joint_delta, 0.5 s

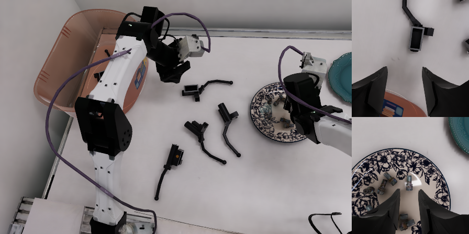R joints 21 101 53 4 28 24, 421 -211 82, 77 -21 -61, -25 -97 2, 25. L joints -14 136 131 -68 26 63, 496 160 130, 16 -47 -87, -97 -21 -7, 51. Camera 2 3 876, 40 18 -90, 7 -98 -16

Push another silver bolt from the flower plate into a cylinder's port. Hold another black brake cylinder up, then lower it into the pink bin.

R500500500500499500499 L490562524470527552501
